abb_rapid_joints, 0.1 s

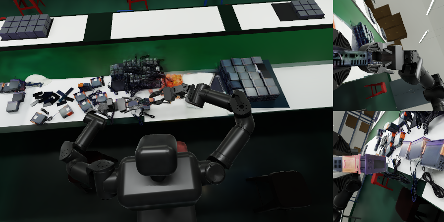R joints 71 -136 -62 -97 113 11 -33, 487 26 235, 5 90 -43, -94 -10 -32, 28. L joints -42 52 -50 -87 50 -21 -56, 485 95 219, 11 -99 0, -94 -10 -31, 28. Camera -140 -38 1232, 48 -2 -88, -8 -100 -2
T_ROB_R: MoveAbsJ [70.6,-136.3,-61.8,-97.3,113.3,11.2,-32.8], vmax, fine, tool0;
T_ROB_R: g_MoveTo 28.0;
T_ROB_L: MoveAbsJ [-42.2,52.3,-49.9,-87.2,50.1,-21.5,-55.6], vmax, fine, tool0;
T_ROB_L: g_MoveTo 27.6;

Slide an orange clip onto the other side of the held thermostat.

T_ROB_R: MoveAbsJ [71.0,-136.2,-61.5,-97.0,113.5,11.4,-32.8], vmax, fine, tool0;
T_ROB_R: g_MoveTo 23.5;
T_ROB_L: g_MoveTo 0.0;
